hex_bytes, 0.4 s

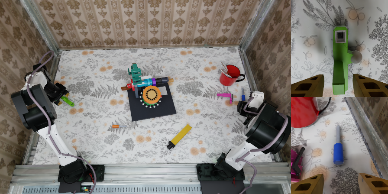R 489 927 486, 16 57 81, 98 1 -20, 39. L -452 925 527, 9 99 14, 59 -16 79, 31. Camera 965, -2 87 50, 100 2 0

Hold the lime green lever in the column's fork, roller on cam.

8017FC8008008008009617FB7E4886800800800A8C
